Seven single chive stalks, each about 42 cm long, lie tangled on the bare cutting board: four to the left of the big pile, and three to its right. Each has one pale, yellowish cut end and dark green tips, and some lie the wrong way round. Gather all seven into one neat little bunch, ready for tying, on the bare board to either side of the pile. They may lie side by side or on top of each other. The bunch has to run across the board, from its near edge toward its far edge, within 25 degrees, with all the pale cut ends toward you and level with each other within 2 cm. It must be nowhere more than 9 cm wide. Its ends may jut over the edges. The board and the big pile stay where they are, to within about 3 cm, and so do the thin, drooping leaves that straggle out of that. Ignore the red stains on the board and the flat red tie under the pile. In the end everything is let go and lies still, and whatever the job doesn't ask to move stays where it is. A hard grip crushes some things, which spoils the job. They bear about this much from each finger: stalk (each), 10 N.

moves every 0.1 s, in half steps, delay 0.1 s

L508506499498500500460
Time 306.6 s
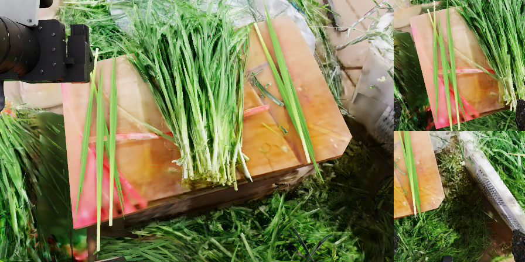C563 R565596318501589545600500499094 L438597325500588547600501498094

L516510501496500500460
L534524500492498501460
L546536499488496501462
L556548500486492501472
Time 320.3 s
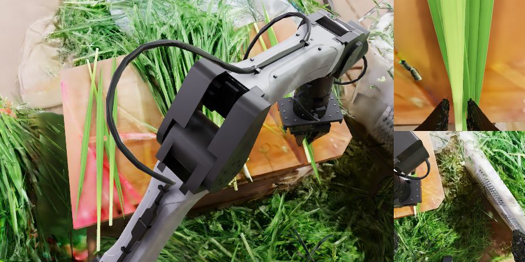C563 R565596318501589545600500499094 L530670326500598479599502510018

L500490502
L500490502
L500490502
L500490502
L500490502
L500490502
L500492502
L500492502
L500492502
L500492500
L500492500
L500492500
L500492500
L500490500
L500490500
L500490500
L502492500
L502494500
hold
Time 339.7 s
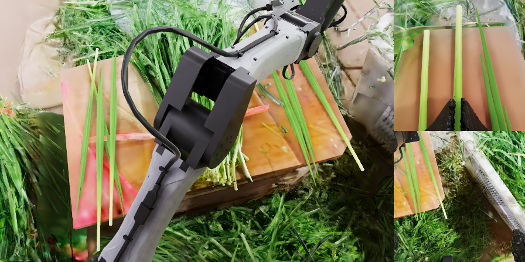C563 R565596318501589545600500499094 L522669388488576563599502517008

L504434498
L506422504
L507430508508500497500
L507440510508500495500
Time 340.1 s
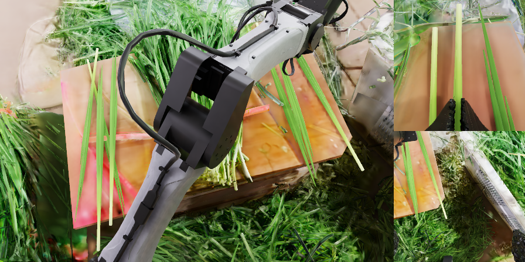C563 R565596318501589545600500499094 L521666387487579560599504516008

L507446510510500495500
L509444511512498495500
L509444513512498495500
L509444513512498495500
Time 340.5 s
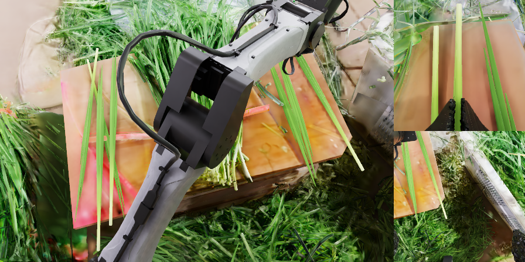C563 R565596318501589545600500499094 L521667386487580559599505515008

L509446513512498495500
L507454512510498495500
L502464506508500497500
L500468504508500497500
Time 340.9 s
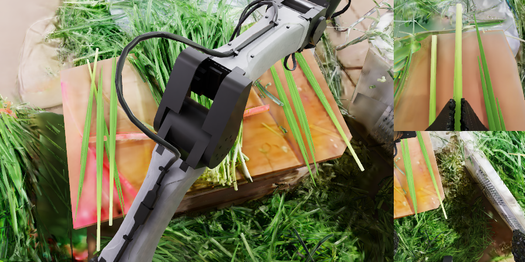C563 R565596318501589545600500499094 L522664387488579561599503515008

L500472504506500500500
L500474502506498500500
L500484502
L502492500
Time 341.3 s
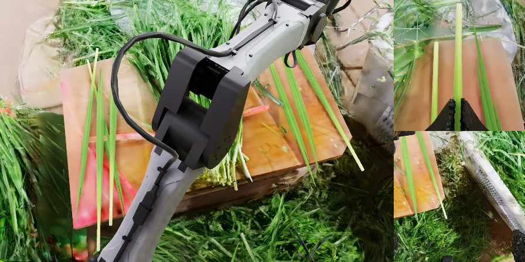C563 R565596318501589545600500499094 L522661388488577562599503516008

hold
hold
hold
L505486486496506498500
L508472471490512499500
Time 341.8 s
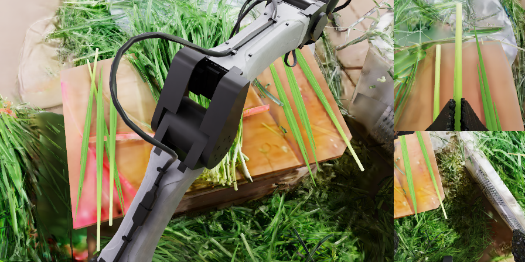C563 R565596318501589545600500499094 L522660388487577563599503517008

L514446443482526499500
L523434416470538502500
L528448402464550504500
L531468400462556508500
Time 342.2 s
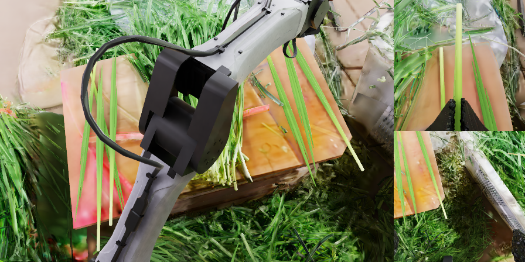C563 R565596318501589545600500499094 L523646382495580560600502506008

L530498408465560510500
L524520412467562514500
L521534418469564516500
L523536424471566516500
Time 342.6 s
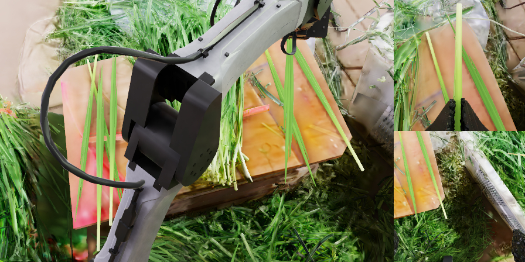C563 R565596318501589545600500499094 L525640372505585552598505481008

L525530430475566514500
L527526430477566512500
L525524428479568513500
L525524428479568513500
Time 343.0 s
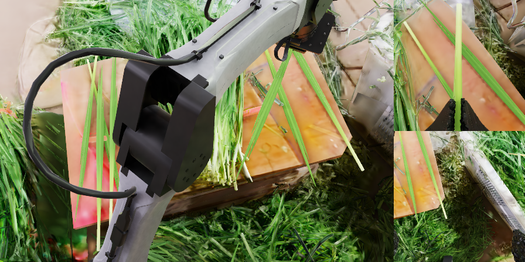C563 R565596318501589545600500499094 L527641365513589543588510454008

L525524426481568513500
L523524426481568513500
L521524424481568515500
L521522426483566515500
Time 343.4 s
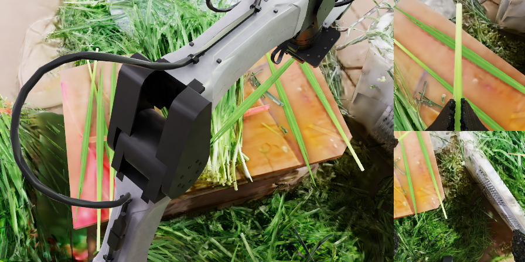C563 R565596318501589545600500499094 L530641358517592536571514431008

L519522425483566515500
L519522425485566515500
L517524427485566515500
L515524429485566515500
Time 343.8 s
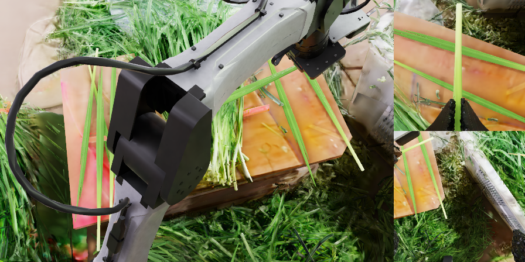C563 R565596318501589545600500499094 L532640352519594530548517414008

L514526433487566515500
L510528437489568515500
L510528441489568513500
L510528445491568511500
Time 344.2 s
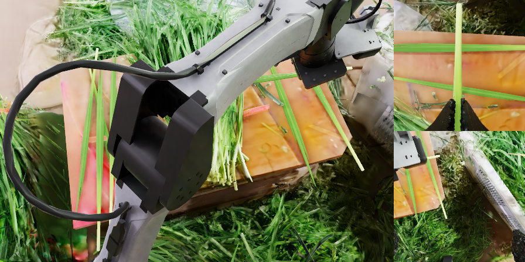C563 R565596318501589545600500499094 L534641346519595525521521404008

L511528447491568509500
L511528447491568509500
L513526449492568507500
L513526449492568505500
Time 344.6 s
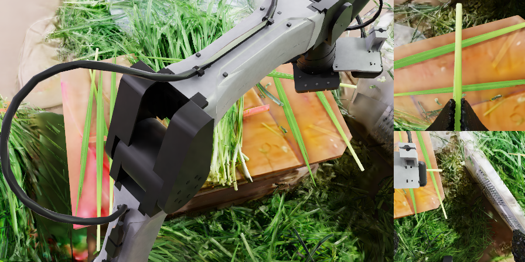C563 R565596318501589545600500499094 L534642343520596521492523403008

L513528447492568505500
L517526451494568502500
L517524453494568500500
L521524453496568500500
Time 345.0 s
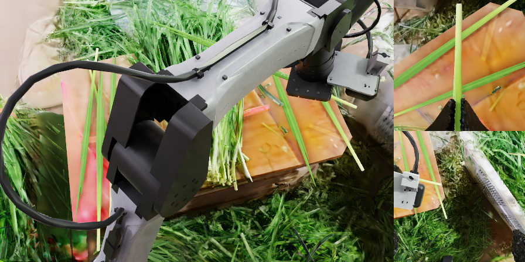C563 R565596318501589545600500499094 L534644339521596516463523410008

L521522457496568498500
L521522457496570496500
L523522456496570496500
L523522456498568494500
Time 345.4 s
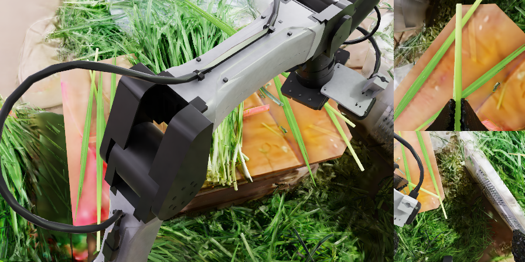C563 R565596318501589545600500499094 L534645336522597512438523425008

L523522456498568494500
L523522456498568494500
L522518463495552492500
L522522464493546492500
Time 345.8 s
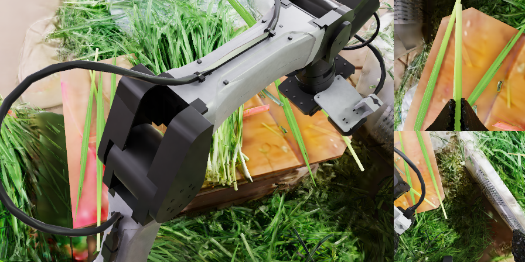C563 R565596318501589545600500499094 L536646333524597509420525445008

L520526465491542493500
L522528464491544493500
L520528465491538493500
L518524467490528495500
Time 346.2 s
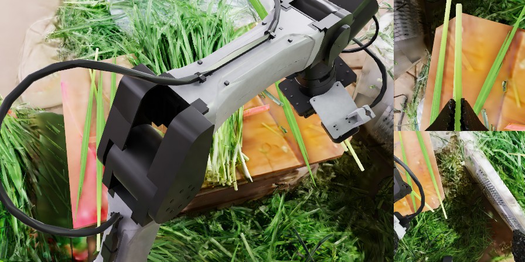C563 R565596318501589545600500499094 L536647332526596506413527459008

L518522469488518495500
L516520471488514495500
L516520473488510495500
L514520473486510495500
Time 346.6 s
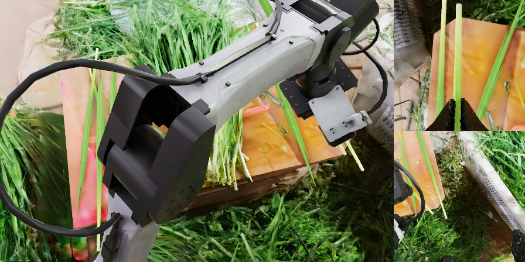C563 R565596318501589545600500499094 L537648331527596505411527464008

L512518475488508495500
L509518481490506497500
L503516488492502499500
L502512496
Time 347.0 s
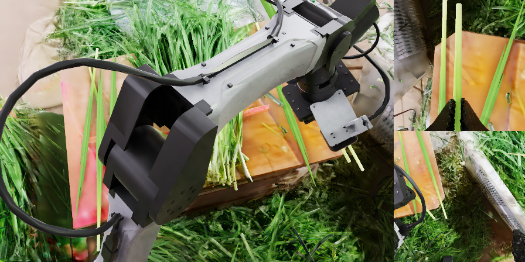C563 R565596318501589545600500499094 L538649328530596500410528465008

L500510500
L498510502
L498510502
L498510502
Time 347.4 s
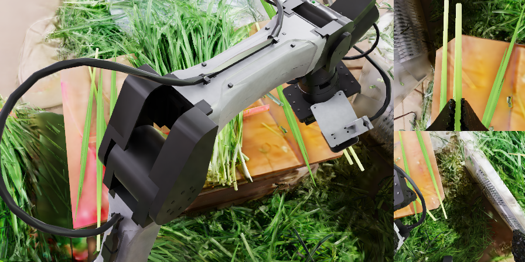C563 R565596318501589545600500499094 L539649328530595499411528466008

L498510502
L498510502
L498508502
L498506502
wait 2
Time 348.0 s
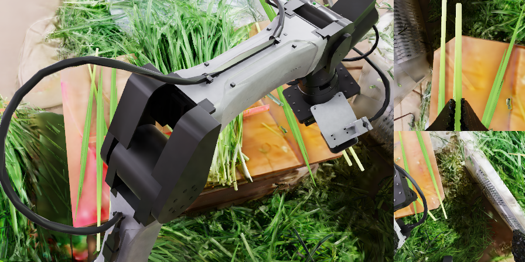C563 R565596318501589545600500499094 L539650328530595499410527465008

L506528504504504502500
L514552505506508502500
L518568505506510502500
L518560505506512502500
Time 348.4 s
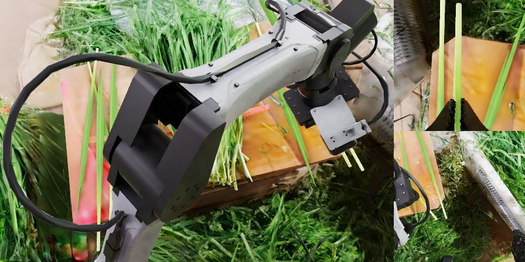C563 R565596318501589545600500499094 L539656328529596498410527467008

L517544513520508505500
L515530519530506506500
L511522519532504506500
L510514523532502506500
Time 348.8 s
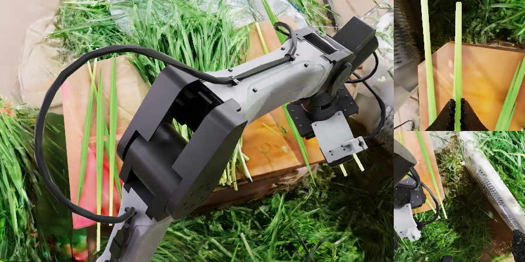C563 R565596318501589545600500499094 L542664327527596503408526472008

L506508528530502506500
L504502528528500506500
L502502526526500504500
L502502524526500504500
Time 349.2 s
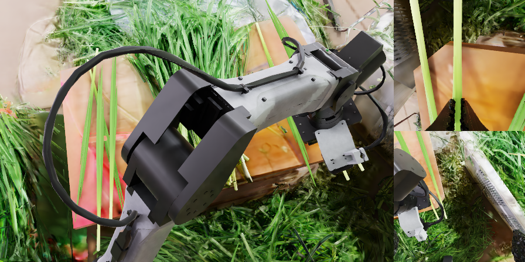C563 R565596318501589545600500499094 L543667329525596512407527475008

L499498522520500503500
L499492520516500503500
L497488518514500503500
L497488516512500503500
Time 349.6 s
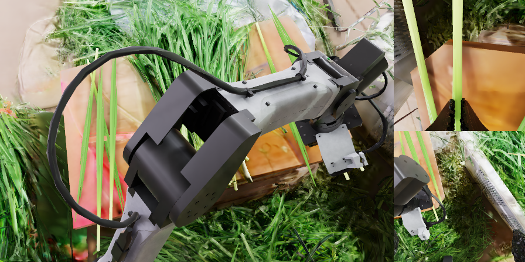C563 R565596318501589545600500499094 L543669330524596516407527477008

L497488514508498503500
L497488512504498506500
L497488512493498511500
L499486510483498513500
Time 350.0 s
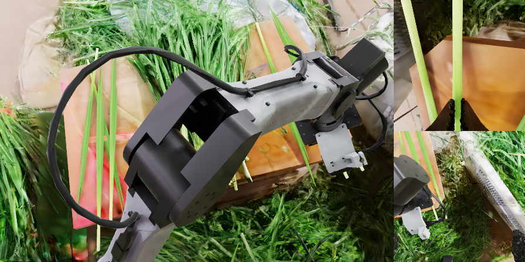C563 R565596318501589545600500499094 L543668331523596517407527477008

L498488504471498518500
L485496489463500522500
L475502480461500521500
L466506472465500518500
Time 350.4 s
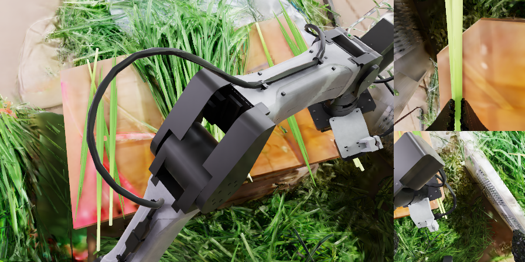C563 R565596318501589545600500499094 L548666335518598511405520475008

L466504468471500516500
L474500472479500509500
L482498477482500505500
L487496481484500503500
